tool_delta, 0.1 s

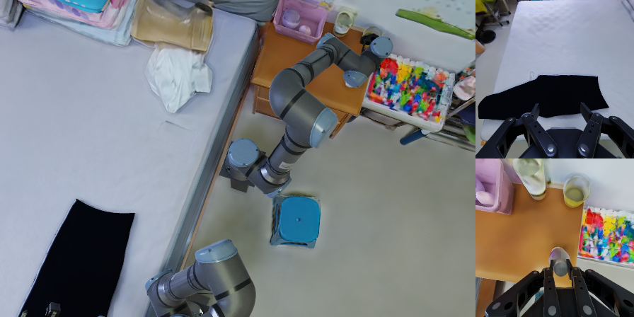R 518 1604 750, 3 99 17, 99 0 -16, 30. L -587 1302 -217, -45 88 16, 34 0 94, 88. Camera 1718, 0 98 22, 100 0 0

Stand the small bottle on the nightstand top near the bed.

R505491479500500499470
